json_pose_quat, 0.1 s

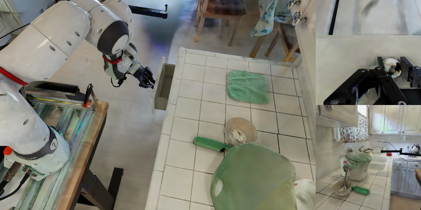R 281 544 -133, 66 -2 -75, 3 100 0, 33. Camera 427 -226 831, -9 55 -83, 99 16 0
{"arm": {"position": [0.281, 0.544, -0.133], "rotation": [0.356, 0.012, 0.935, -0.005], "gripper": 0.033}}

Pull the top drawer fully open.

{"arm": {"position": [0.242, 0.544, -0.131], "rotation": [0.349, 0.015, 0.937, -0.002], "gripper": 0.000}}
